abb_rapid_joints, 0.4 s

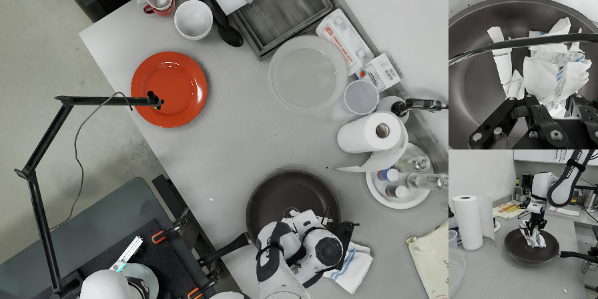R joints -33 43 11 -121 -29 162 -125, 508 -168 72, -1 0 -100, -80 -60 1, 35. Camera 411 138 1473, 3 4 -100, 83 -56 0
MoveAbsJ [-32.9,43.2,10.8,-121.3,-28.8,162.2,-124.9], vmax, fine, tool0;
g_MoveTo 35.4;

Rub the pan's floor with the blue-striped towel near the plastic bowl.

MoveAbsJ [-35.8,30.6,18.1,-128.1,-24.4,155.5,-122.7], vmax, fine, tool0;
g_MoveTo 0.1;
